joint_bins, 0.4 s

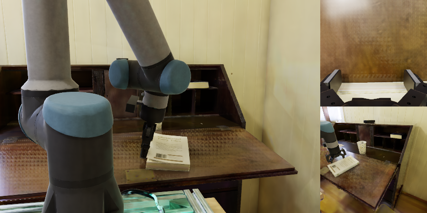R joints -239 -90 147 -144 -76 -137, 319 -156 -7, 17 17 -97, 96 -23 13, 85. Camera -480 -62 280, 97 -17 -18, -18 -98 0

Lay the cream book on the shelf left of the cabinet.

115 129 128 131 127 110 254
